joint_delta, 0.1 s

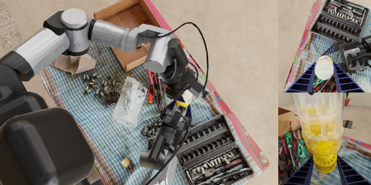R joints -22 -25 41 -80 1 10 -60, 482 -30 55, 76 52 -38, 56 -83 0, 52. L joints -69 34 -51 -74 77 62 115, 482 -31 183, 18 -54 -82, -95 -31 0, 42. Camera 221 -117 1274, 11 17 -98, 85 -53 0

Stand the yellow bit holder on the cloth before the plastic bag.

R500500500500500500500459 L495505504493503506494458
